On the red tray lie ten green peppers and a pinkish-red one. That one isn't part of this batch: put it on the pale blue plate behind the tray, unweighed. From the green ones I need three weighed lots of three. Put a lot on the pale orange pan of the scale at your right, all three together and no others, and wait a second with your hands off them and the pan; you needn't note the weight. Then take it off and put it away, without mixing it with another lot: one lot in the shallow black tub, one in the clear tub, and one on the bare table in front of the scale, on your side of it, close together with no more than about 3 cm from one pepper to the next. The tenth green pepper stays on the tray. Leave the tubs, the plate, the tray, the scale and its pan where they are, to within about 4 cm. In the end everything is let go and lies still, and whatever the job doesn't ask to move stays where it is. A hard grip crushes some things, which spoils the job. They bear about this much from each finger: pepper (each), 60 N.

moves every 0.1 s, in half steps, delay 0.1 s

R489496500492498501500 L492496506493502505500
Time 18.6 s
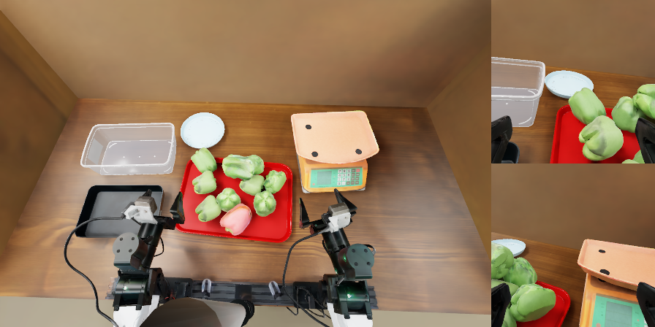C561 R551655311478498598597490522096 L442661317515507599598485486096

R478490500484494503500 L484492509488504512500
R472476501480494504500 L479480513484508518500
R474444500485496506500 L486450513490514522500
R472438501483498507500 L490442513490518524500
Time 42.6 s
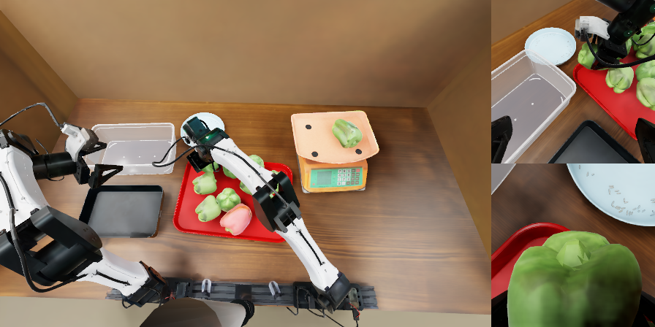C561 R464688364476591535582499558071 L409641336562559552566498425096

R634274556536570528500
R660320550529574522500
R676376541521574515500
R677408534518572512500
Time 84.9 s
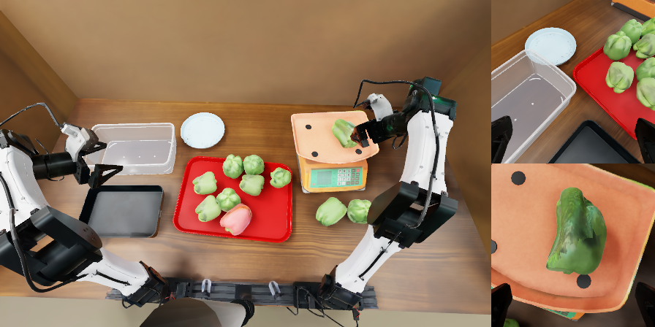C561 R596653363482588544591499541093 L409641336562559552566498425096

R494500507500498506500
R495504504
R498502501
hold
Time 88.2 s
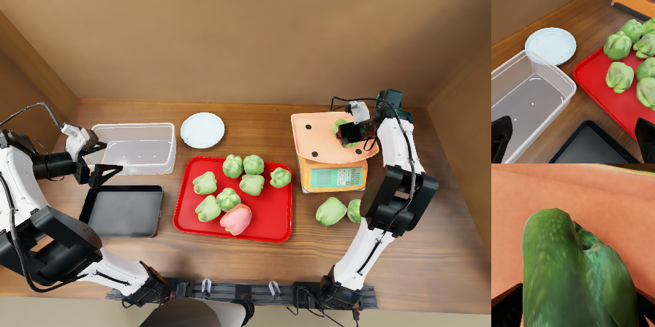C561 R592675376487587547597501525071 L409641336562559552566498425096

R501432497514500496500
R501400497521500493500
R500354480534504492500
R498314468545508489500
R495318452548510490500
R500344439544512492500
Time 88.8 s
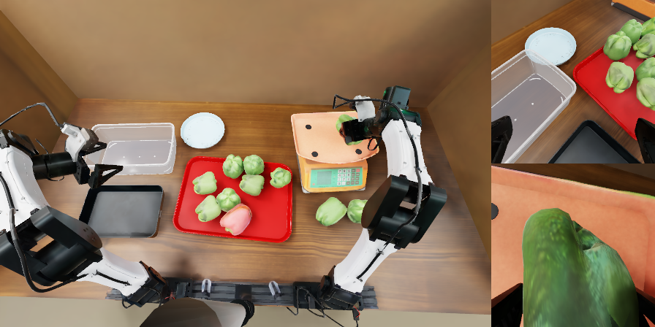C561 R591658372492580560597493522071 L409641336562559552566498425096

R504402416533514495500
R507444404525514498500
R505476378520516500500
R502486360517518499500
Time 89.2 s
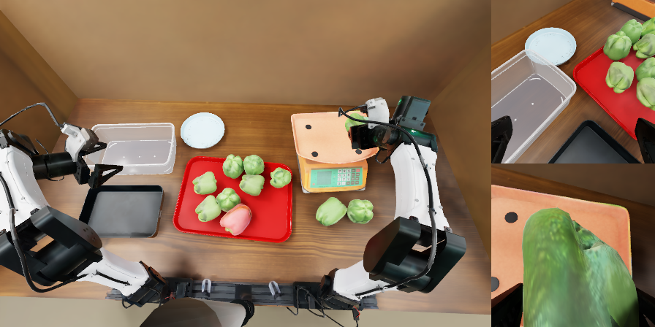C561 R591651356499573568598489513071 L409641336562559552566498425096

R499492348515518500500
R497492349516518497500
R499498353514516498500
R495506354513514499500
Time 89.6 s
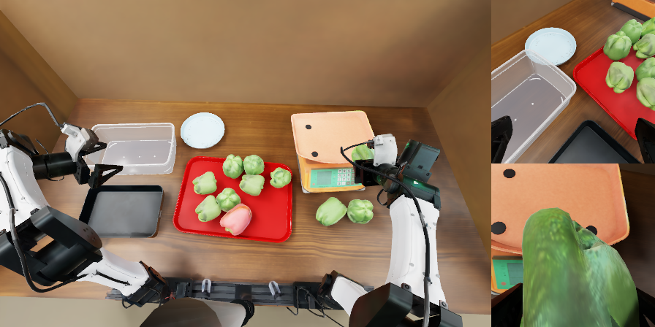C561 R592655328508571569599488500071 L409641336562559552566498425096

R493524360508512499500
R489542366504510498500
R486572389498506501500
R484594407493504505500
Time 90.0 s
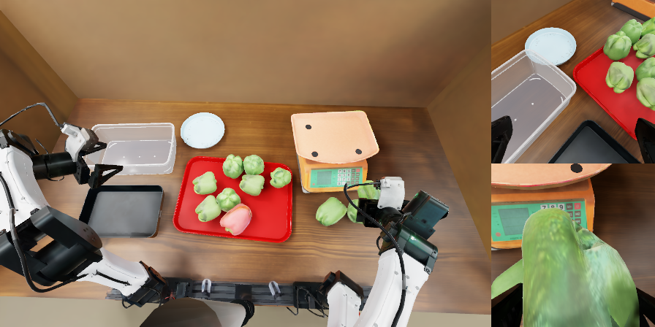C561 R592665303517574565598489486071 L409641336562559552566498425096

R482612438491502508500
R481618460489504511500
R487600484491500510500
R494586492489502511500
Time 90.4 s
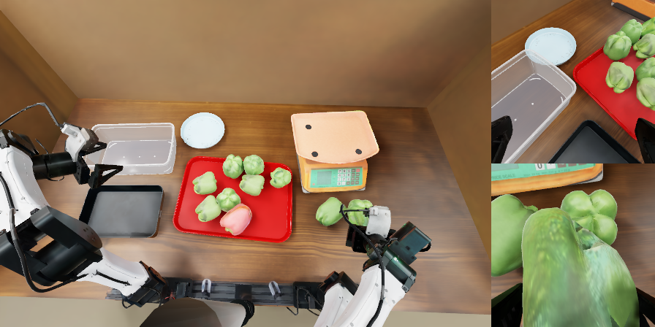C561 R589687293514581557598495483071 L409641336562559552566498425096

R501564497491500508500
R498556496491500508500
R503540501493500505500
R508530508497500503500
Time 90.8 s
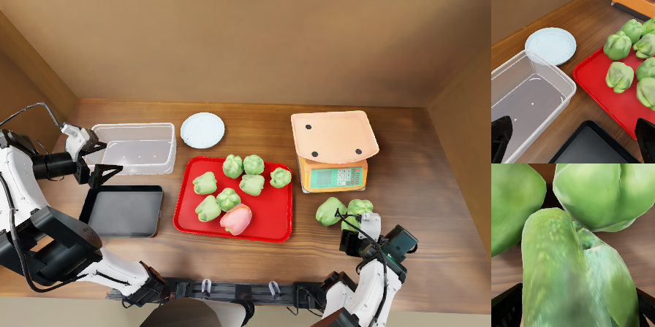C561 R589699291510586550598499482071 L409641336562559552566498425096

R508522509497498503500
R507516510
R505506511
R504502509
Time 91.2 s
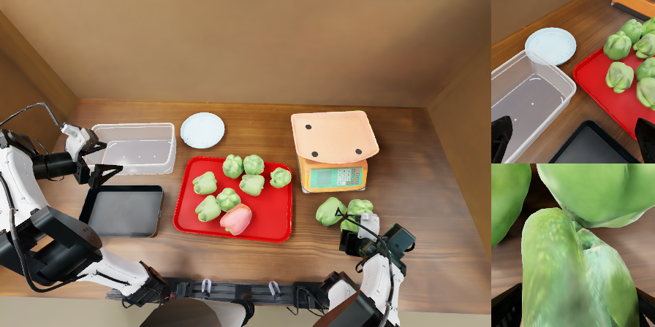C561 R590702292508587548598501482071 L409641336562559552566498425096

R503500507
R502500506
R502500506
R502500504
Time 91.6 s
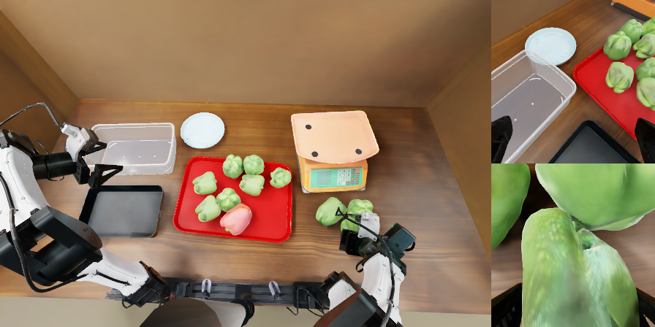C561 R590703292508587549598501482071 L409641336562559552566498425096

R502500504
R502500504
R502502504
R502502504
hold
R502500504
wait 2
R502502504500500500520
R502502504500500500520
R502500504500498500512
R500496504
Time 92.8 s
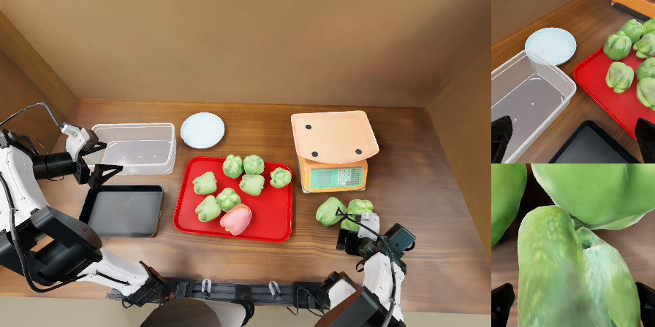C561 R590703292508587548598501482090 L409641336562559552566498425096

R500496504
R500496504
R506472508507500495500
R511450511512500493500
R510412509521500487500
